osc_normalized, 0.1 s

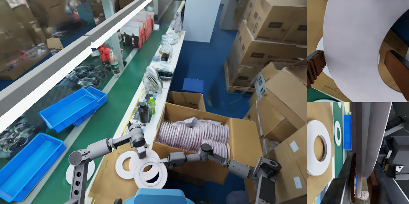R 309 0 165, -14 99 0, 0 0 100, 9. L 358 128 172, 0 1 -100, -88 -48 0, 58. Camera -43 10 1081, 69 4 -72, 3 -100 -2

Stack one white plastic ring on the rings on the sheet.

[0.000, 0.000, 0.000, 0.000, 0.000, 0.000, 0.87, 0.000, 0.000, 0.000, 0.000, 0.000, 0.000, -0.53]
